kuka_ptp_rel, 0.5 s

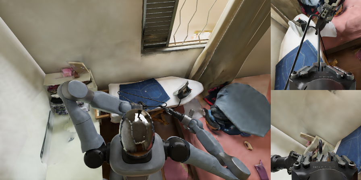R joints -114 28 54 114 101 -17 -43, 367 -219 449, 60 80 0, 44 -33 -83, 41. L joints 107 74 -72 -128 -88 8 -17, 378 -118 425, 37 -60 -71, -87 3 -48, 7. Camera -152 16 1485, 55 -4 -83, -7 -100 0

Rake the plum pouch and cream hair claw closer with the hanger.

R: PTP_REL {A1 1.97, A2 -1.01, A3 -2.20, A4 0.32, A5 0.76, A6 0.93, A7 1.46}
R: GRIP(40.0)
L: GRIP(0.0)
